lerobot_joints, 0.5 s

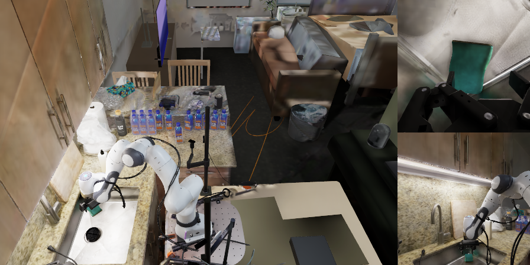R joints -43 45 20 -107 -40 157 50, 614 -248 60, 15 -11 -98, 68 73 2, 79. Camera 17 964 1626, -7 -77 -63, -100 10 0
{"j1.pos": -42.5, "j2.pos": 45.1, "j3.pos": 19.8, "j4.pos": -107.1, "j5.pos": -40.0, "j6.pos": 156.9, "j7.pos": 50.2, "grip.pos": 100}

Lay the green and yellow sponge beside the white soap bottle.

{"j1.pos": -40.8, "j2.pos": 42.6, "j3.pos": 17.8, "j4.pos": -109.5, "j5.pos": -40.5, "j6.pos": 157.2, "j7.pos": 51.6, "grip.pos": 100}
